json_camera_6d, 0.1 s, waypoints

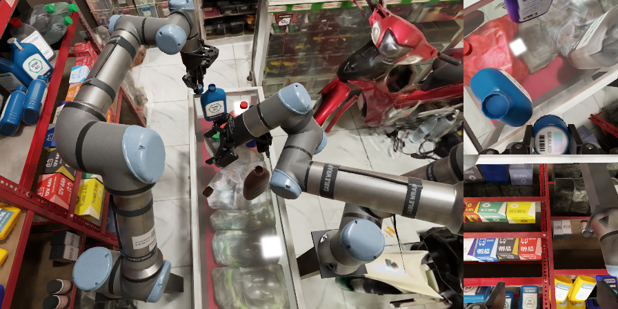R -75 -15 787, -75 38 54, 9 87 -48, 88. L -128 -260 1034, 7 61 79, -42 74 -53, 38. Camera 1025, -2 -48 -88
{"right": {"position": [-0.075, -0.015, 0.787], "rotation": [0.655, 0.309, 0.690, 0.094, 0.872, -0.480], "gripper": 0.088}, "left": {"position": [-0.128, -0.260, 1.034], "rotation": [0.905, 0.292, -0.310, -0.419, 0.736, -0.531], "gripper": 0.038}}

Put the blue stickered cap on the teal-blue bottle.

{"right": {"position": [-0.075, -0.016, 0.787], "rotation": [0.656, 0.309, 0.688, 0.086, 0.876, -0.475], "gripper": 0.087}, "left": {"position": [-0.120, -0.319, 1.061], "rotation": [0.909, 0.359, -0.211, -0.417, 0.802, -0.429], "gripper": 0.000}}
